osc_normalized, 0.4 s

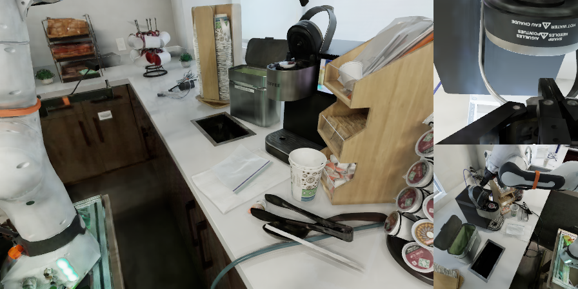R 762 69 461, 56 6 -83, -12 99 -1, 0. Camera 194 -549 479, 34 80 -49, 90 -43 -8

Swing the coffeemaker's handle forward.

[0.333, 0.038, 0.030, 0.019, -0.175, 0.009, 0.99]
